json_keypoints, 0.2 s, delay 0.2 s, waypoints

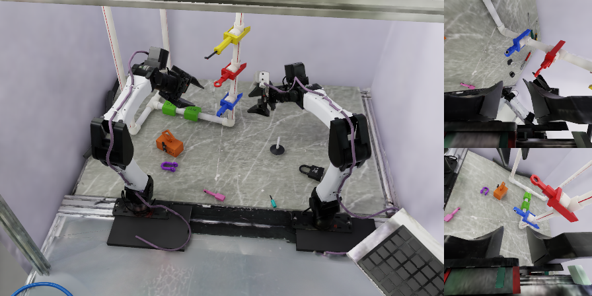R 310 -44 256, 14 93 -33, 91 1 41, 56. L 300 148 287, 56 -49 -67, 51 -43 74, 62. Camera -740 -45 1165, 67 7 -74, 9 -100 -1
{"right": {"points": [293.4, -156.1, 295.2, 275.6, -44.2, 240.4, 345.0, -43.8, 271.4]}, "left": {"points": [233.2, 207.2, 367.0, 321.1, 130.7, 317.0, 279.1, 165.9, 256.3]}}

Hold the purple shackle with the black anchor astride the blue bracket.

{"right": {"points": [281.8, -153.7, 283.8, 243.8, -57.3, 212.4, 308.1, -36.5, 246.3]}, "left": {"points": [217.9, 200.9, 330.7, 306.8, 150.6, 255.6, 250.7, 187.8, 208.9]}}
